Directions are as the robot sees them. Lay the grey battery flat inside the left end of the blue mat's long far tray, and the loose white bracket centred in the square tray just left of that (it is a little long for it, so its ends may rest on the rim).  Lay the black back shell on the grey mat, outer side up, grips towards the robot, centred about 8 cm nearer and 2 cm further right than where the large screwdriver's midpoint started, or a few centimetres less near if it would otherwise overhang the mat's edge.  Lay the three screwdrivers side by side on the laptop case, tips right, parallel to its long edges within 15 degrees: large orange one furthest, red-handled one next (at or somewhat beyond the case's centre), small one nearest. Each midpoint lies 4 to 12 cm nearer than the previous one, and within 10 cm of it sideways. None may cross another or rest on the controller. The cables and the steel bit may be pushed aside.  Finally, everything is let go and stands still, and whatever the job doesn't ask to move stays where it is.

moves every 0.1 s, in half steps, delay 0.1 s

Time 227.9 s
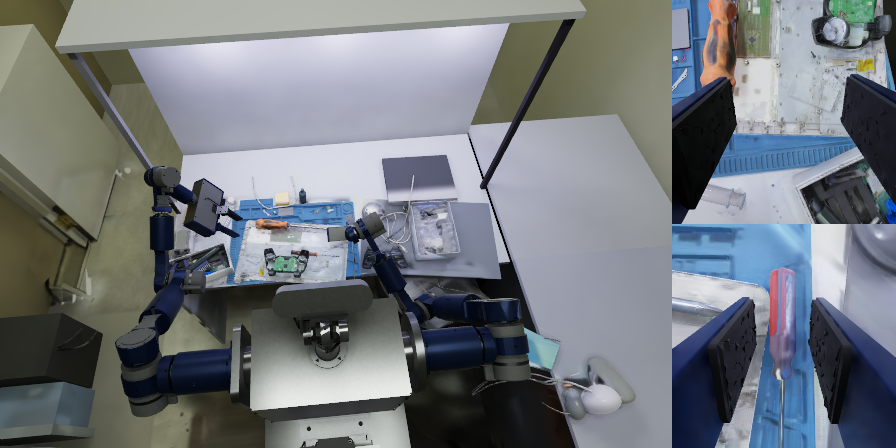C560 R511811421502585552600494507027e556775335 L419784409553585498497500400054e387753349

R500506503
hold
hold
hold
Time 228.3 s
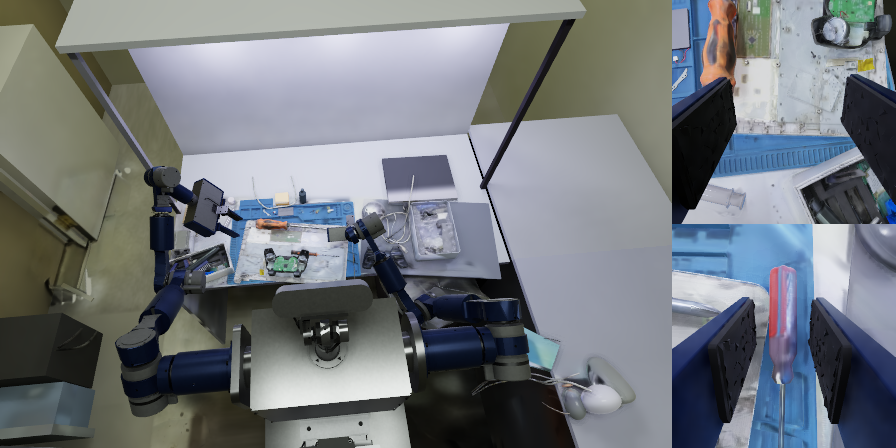C560 R511813422502585552600494507027e556775335 L419784409553585498497500400054e387753349

hold
R500500500500500500473
R500500500500500500473
R500500500500500500487
R500500500500500500487
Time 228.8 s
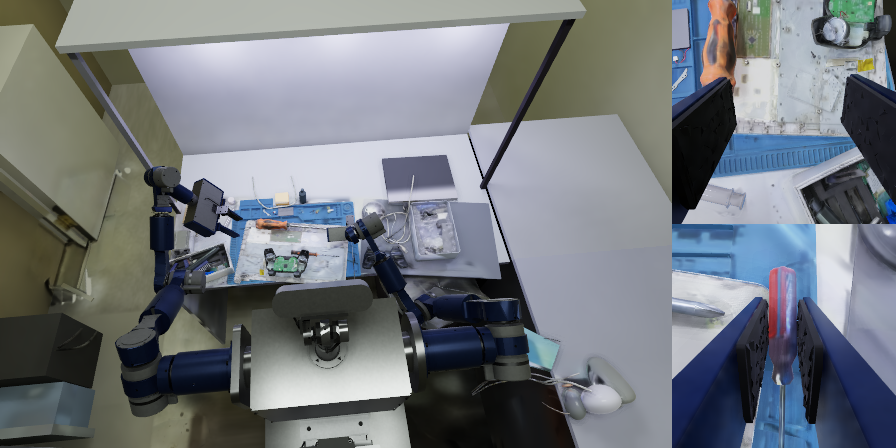C560 R511813422501585552600495507014e556774336 L419784409553585498497500400054e387753349

R500500500500500500487
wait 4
R500460500500496500490
R500422500500492500490
R482424500499484502490
R466440497499478502490
R457464495502472501490
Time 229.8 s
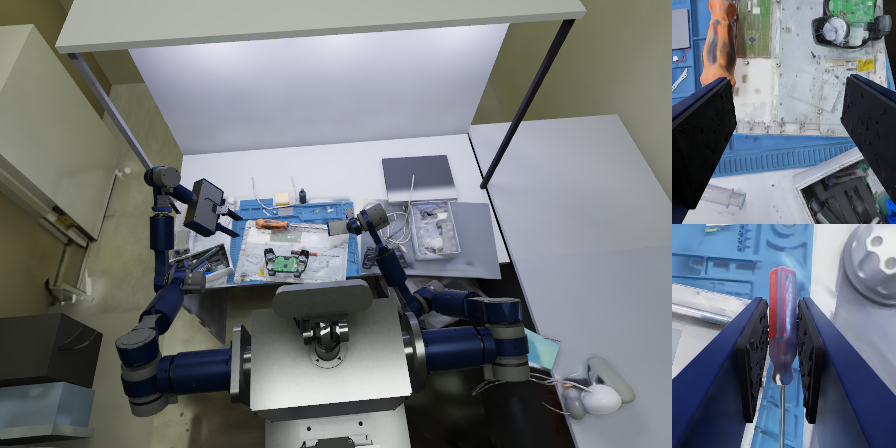C560 R509800422497586551599494516014e555771340 L419784409553585498497500400054e387753349

R454484496502466501490
R448494493500462500490
R444498492500462500490
R444498492500464500490
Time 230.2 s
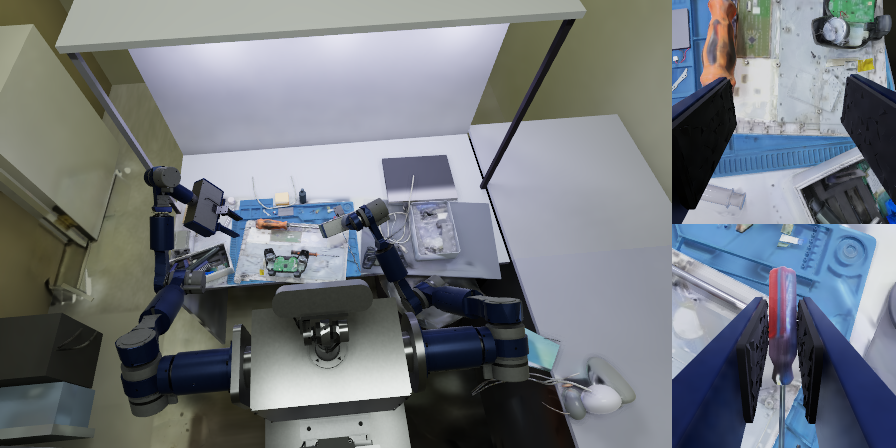C560 R498796420483586548591495541014e555769343 L419784409553585498497500400054e387753349

R444498492500464500490
R441500493500462500490
R441500493500462500490
R444498492499462502490
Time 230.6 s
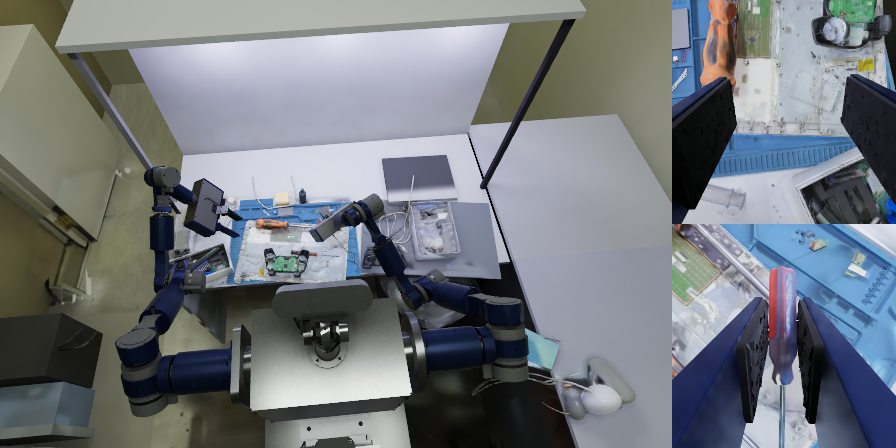C560 R486797419471586542576494565014e555767346 L419784409553585498497500400054e387753349

R445498491499462502490
R447498492502464501490
R445498494502464501490
R447500492500464500490
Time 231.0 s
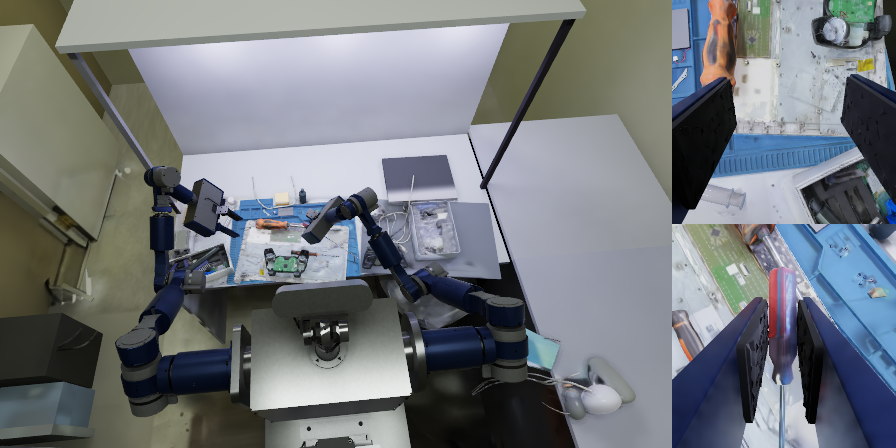C560 R474797417460586532554494584014e553762350 L419784409553585498497500400054e387753349

R447500492499464502490
R448502493499462502490
R448500493500462500490
R448512491500468500490
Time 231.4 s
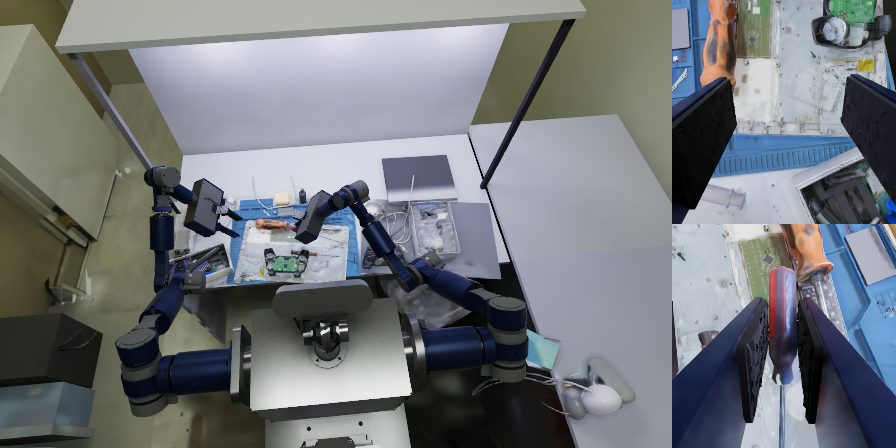C560 R463798415452586518527495596014e550754354 L419784409553585498497500400054e387753349

R451516493500474500490
R468512494500484500490
R480514496499494502490
R481522497
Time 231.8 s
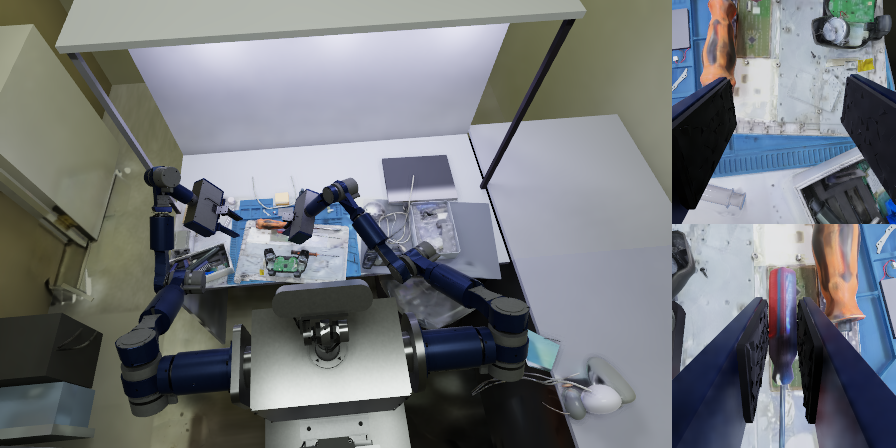C560 R455801414450586510511495599014e545746357 L419784409553585498497500400054e387753349

R483520499500498500490
R486516498
R488512498
R491510498500498500490
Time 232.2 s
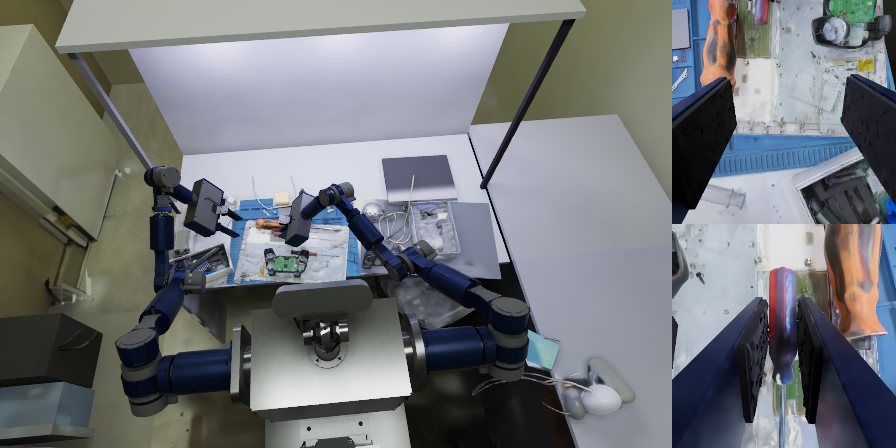C560 R451805413449586509510495599014e542743357 L419784409553585498497500400054e387753349

R493508499
R493508499
R493508499
R493508499500498500490
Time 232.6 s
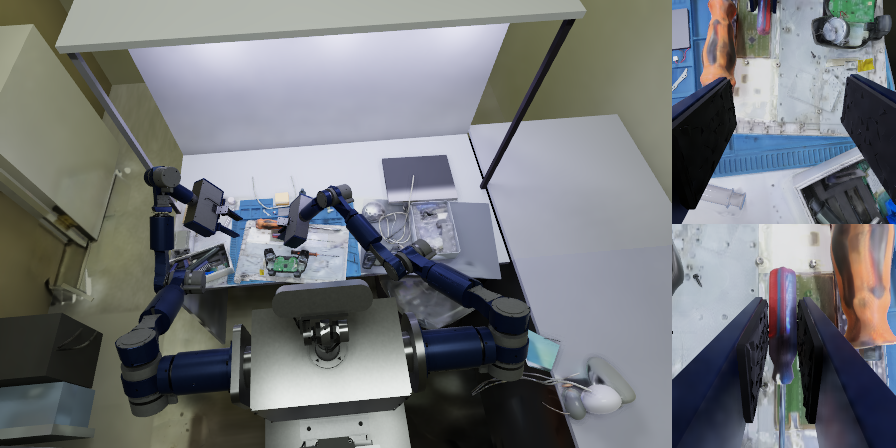C560 R450807413449586509509496599014e541742357 L419784409553585498497500400054e387753349

R496506499
hold
hold
hold
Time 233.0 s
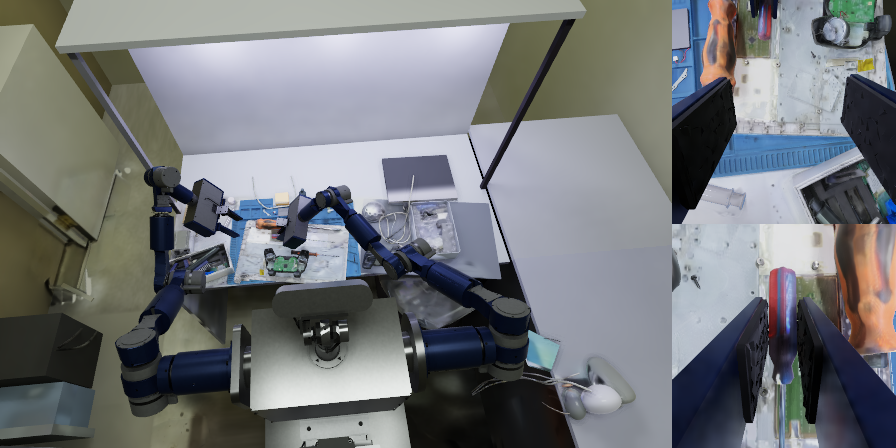C560 R449808413449586508509495600014e541741357 L419784409553585498497500400054e387753349

hold
R499506502
R497510500
R498510499
R500506500
R500506500
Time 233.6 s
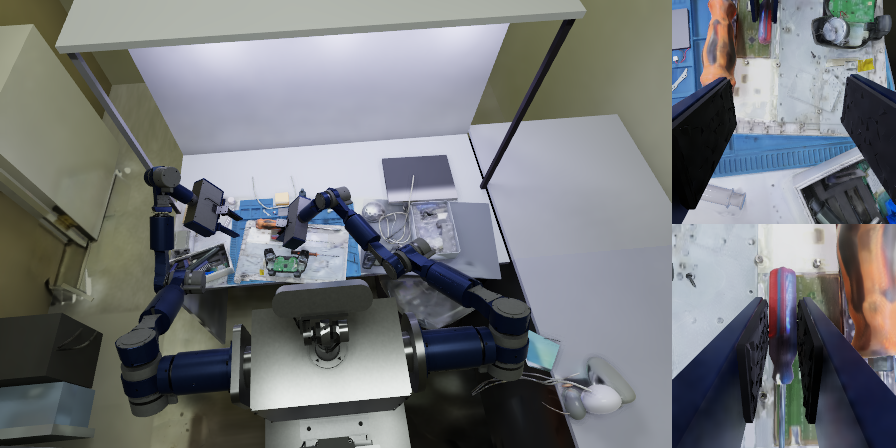C560 R449809413449586508509495600014e540740357 L419784409553585498497500400054e387753349

R500508500
R499508502
R500506500
R500506500
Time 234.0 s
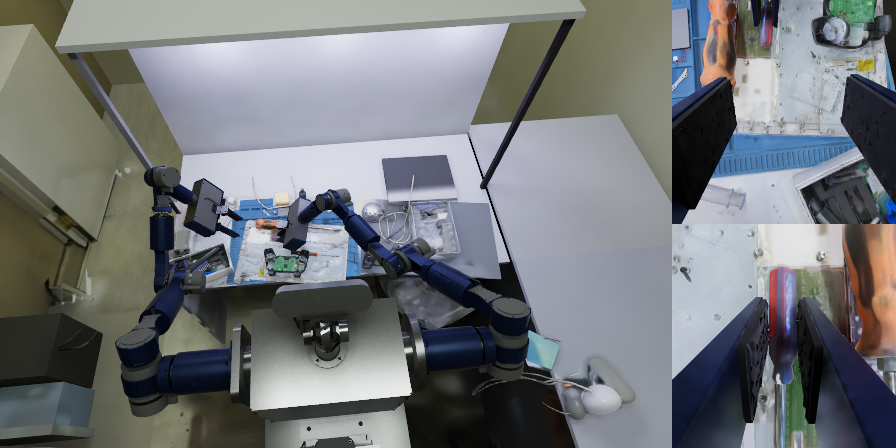C560 R449811413449586508509495600014e540740357 L419784409553585498497500400054e387753349

R500508500
R500510500
R500506500
R500506500
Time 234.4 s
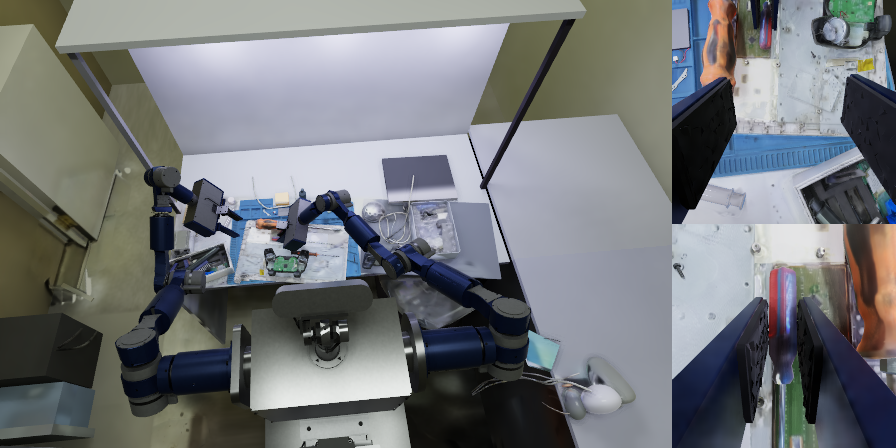C560 R449812413449586509508495600014e540740357 L419784409553585498497500400054e387753349

R500510500
R500500500
R500500500
R501504498
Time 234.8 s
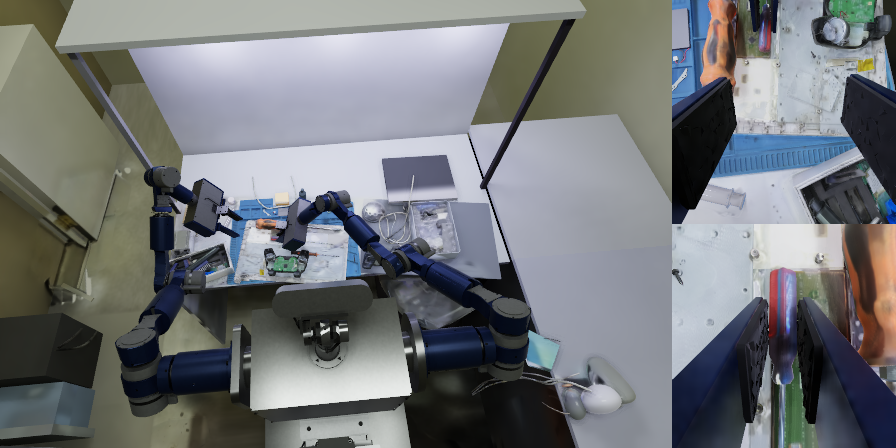C560 R448812414448585509509495599014e540739357 L419784409553585498497500400054e387753349

hold
hold
R500502500500500500514
R503502500500500500514
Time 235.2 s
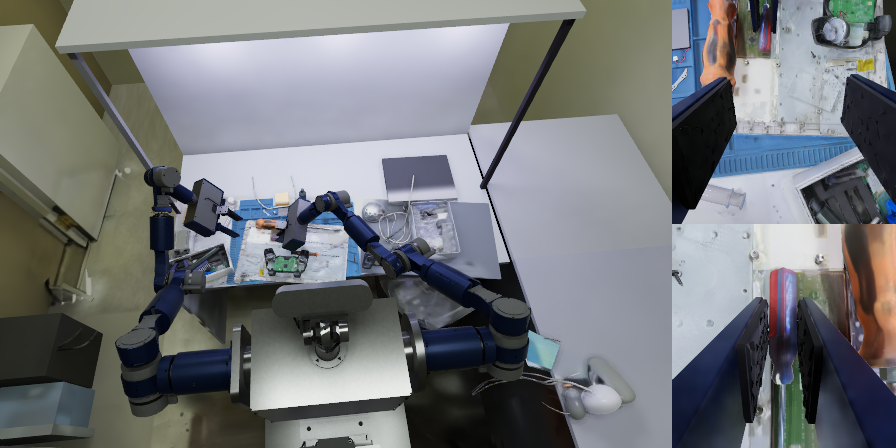C560 R448812414448585509509495599017e540739357 L419784409553585498497500400054e387753349

R501502498500500500506
hold
hold
hold
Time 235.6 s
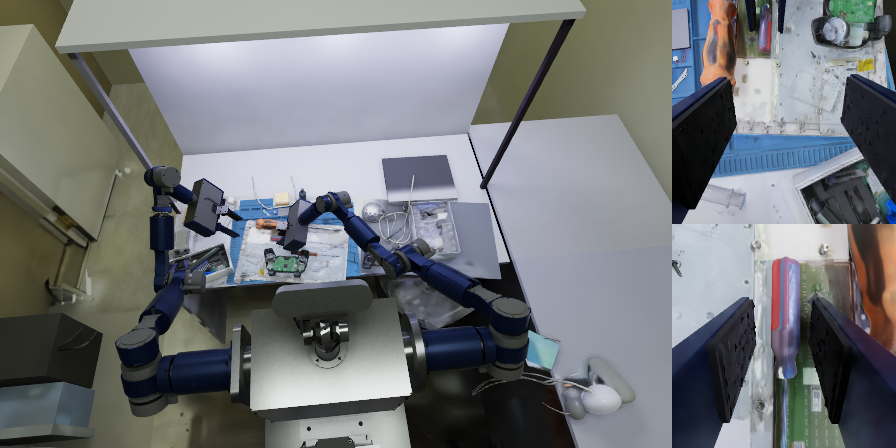C560 R448813413449586509508495600027e540740357 L419784409553585498497500400054e387753349

R517468498
R532438496
R540434492500500500540
R545436490500500497540
R559436489498504496536
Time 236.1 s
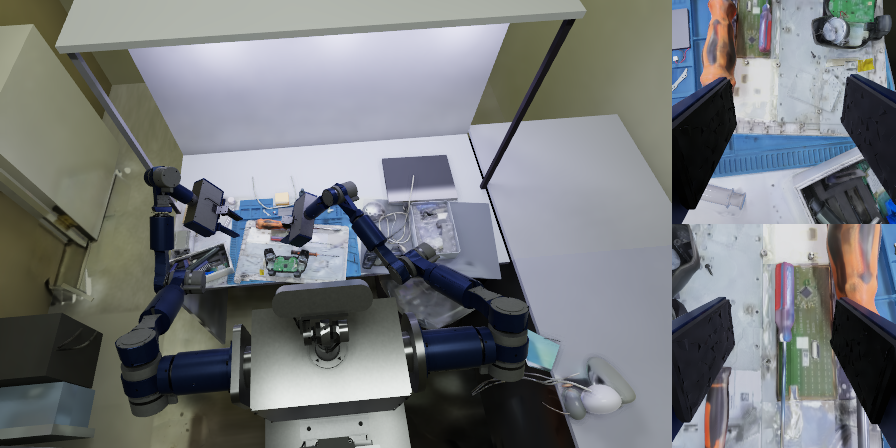C560 R454803412449586509509495599050e545747356 L419784409553585498497500400054e387753349

R571440484497506495519
R575446482498506493505
R579448480498506493500
R573462480498506493500
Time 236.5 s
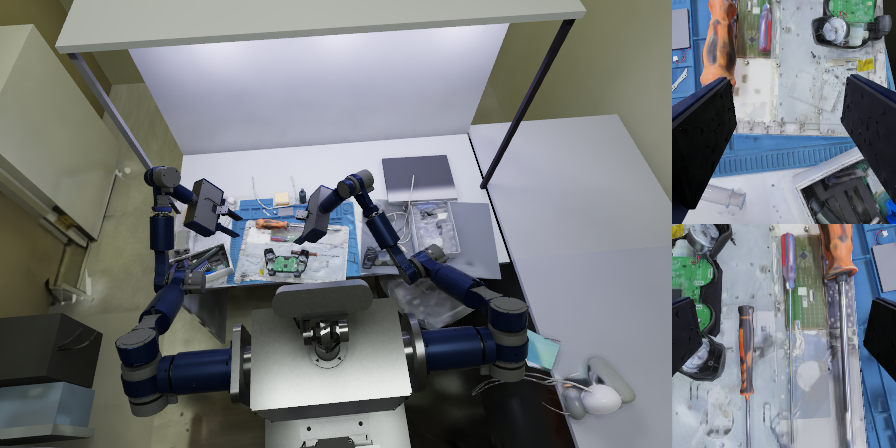C560 R470788409453588509513497599086e552752358 L419784409553585498497500400054e387753349

R565474484498506493500
R558480486498504496500
R558488486498504496500
R564496483497506495500
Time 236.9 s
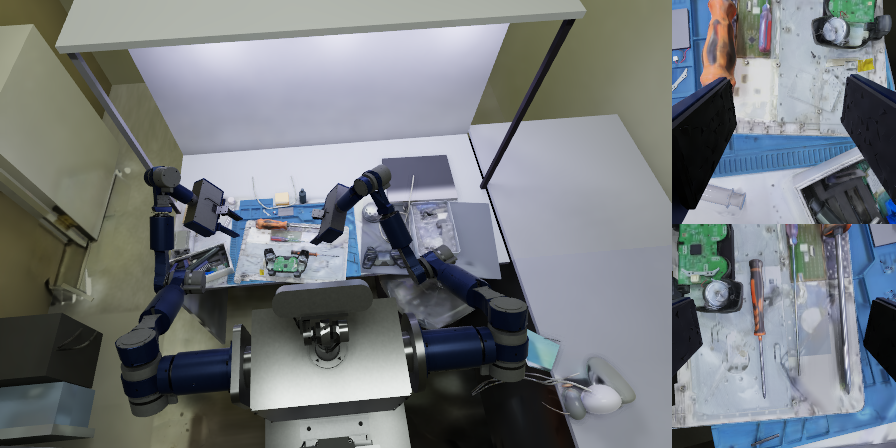C560 R484783405458590509516498599086e559755359 L419784409553585498497500400054e387753349

R557498485497506495500
R533500491
R526500493500502497500
R530500492
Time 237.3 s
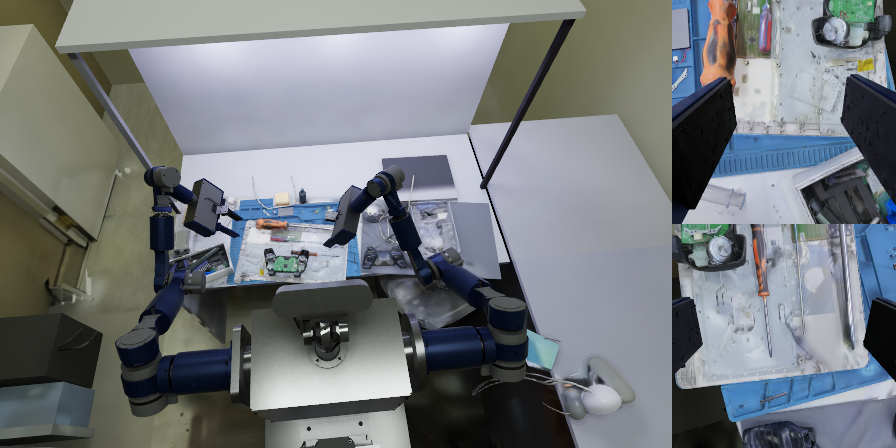C560 R493782403460591509519499598086e563757359 L419784409553585498497500400054e387753349

R529500493498502496500
R524502494
R518500494
R515500497500502500500
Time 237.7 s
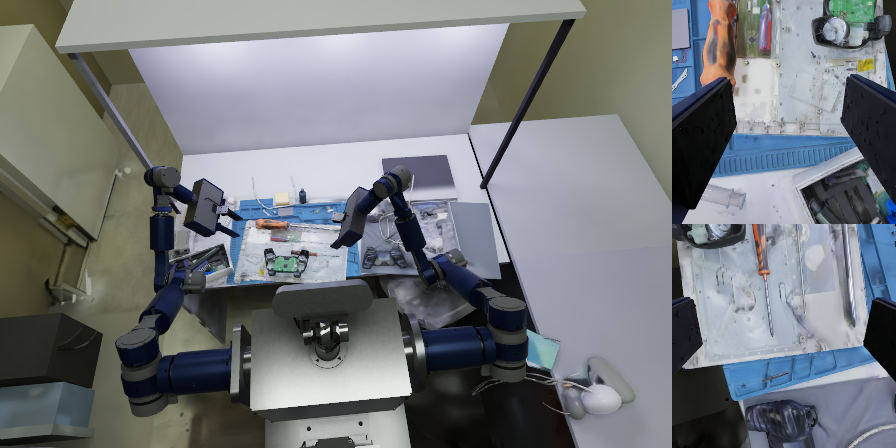C560 R499782401463592509521499598086e566759359 L419784409553585498497500400054e387753349

R513500497
R511500496
R511500496498502499500
R510500498
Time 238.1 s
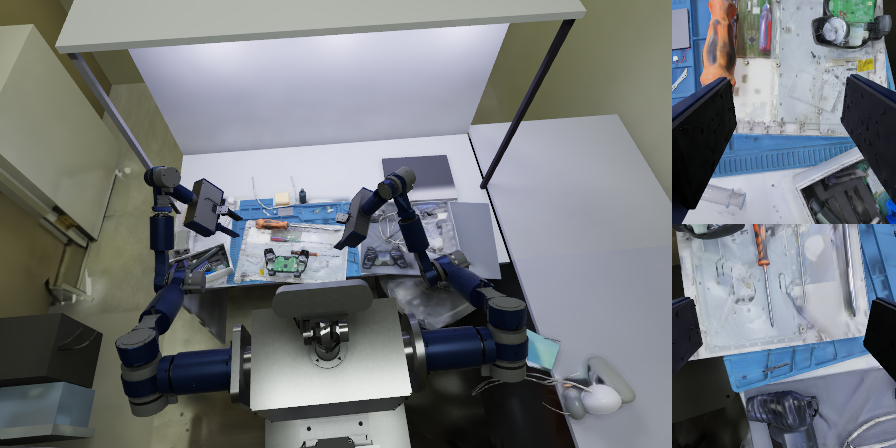C560 R502782400463592509522499598086e568760359 L419784409553585498497500400054e387753349

R508500496
R505500497
hold
hold
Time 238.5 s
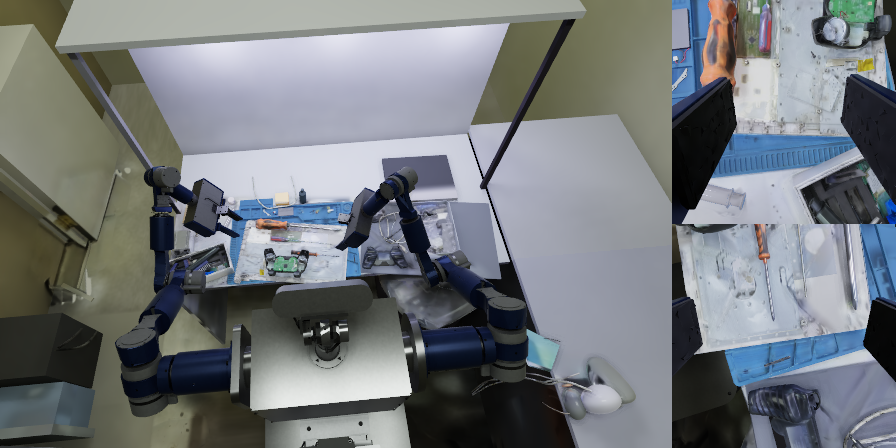C560 R503782400463593509522500597086e568760359 L419784409553585498497500400054e387753349

hold
hold
hold
hold
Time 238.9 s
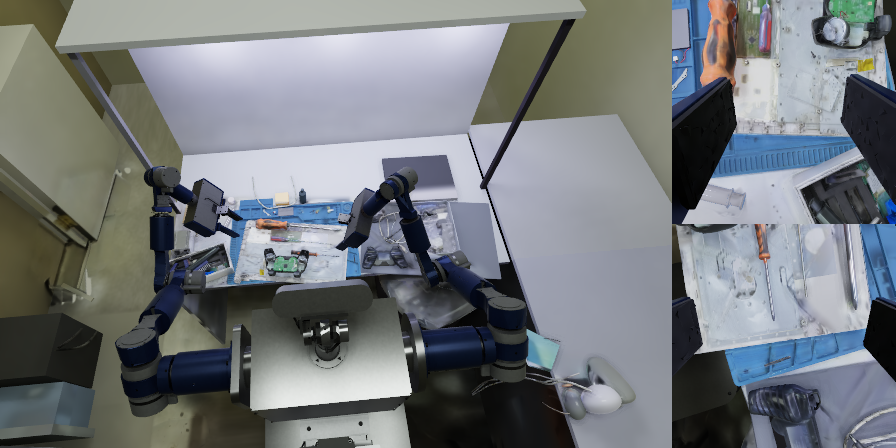C560 R503782400463593509522500597086e568760359 L419784409553585498497500400054e387753349

hold
hold
hold
hold
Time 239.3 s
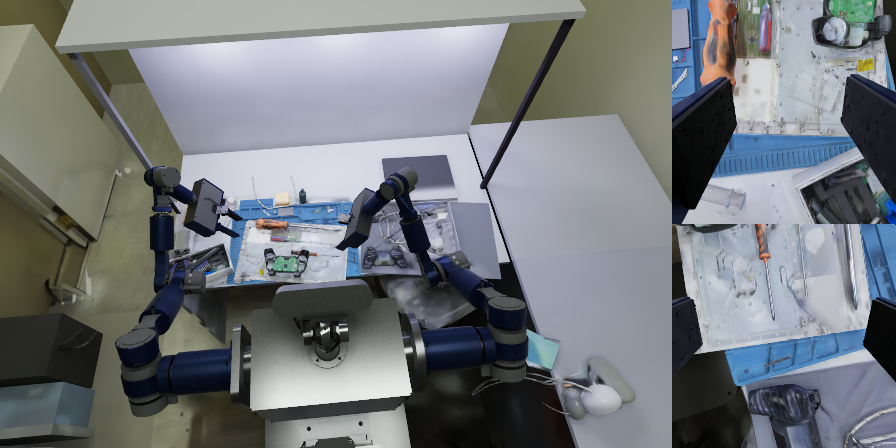C560 R503782400463593509523500597086e568760359 L419784409553585498497500400054e387753349

hold
hold
hold
hold
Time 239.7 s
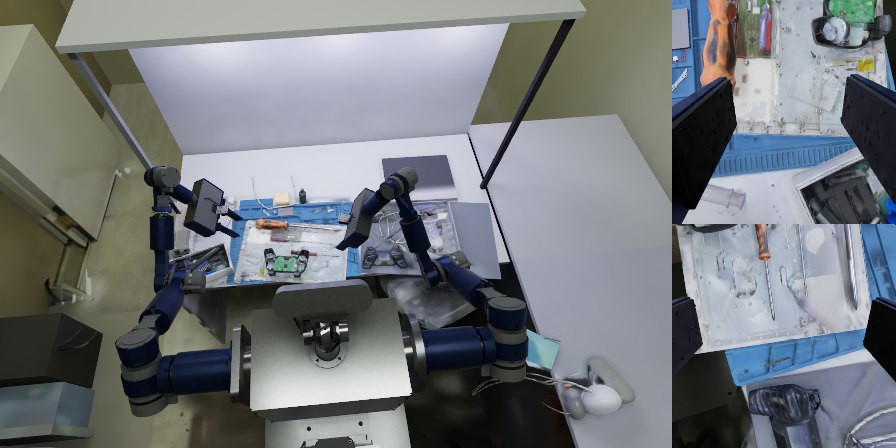C560 R503782400463593509523500597086e568760359 L419784409553585498497500400054e387753349

done
